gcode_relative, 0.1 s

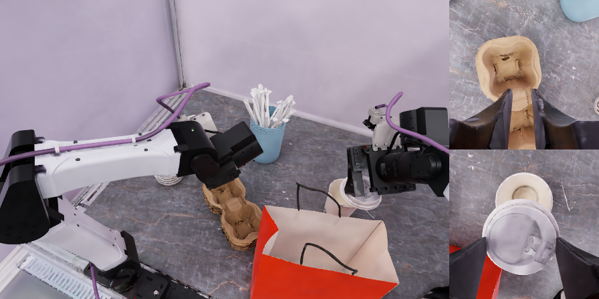R 357 -134 194, 49 34 -80, 53 -84 -3, 77. L 267 177 176, 65 27 -71, 64 -71 31, 22. Camera -119 -2 733, 61 27 -74, 41 -91 0

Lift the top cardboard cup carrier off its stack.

T1 G91 G1 X-0.7 Y-1.2 Z-2.0 A-0.6 B0.5 C-0.2 S74.2
T2 G91 G1 X-1.5 Y2.0 Z-2.5 A0.9 B0.1 C0.6 S22.4
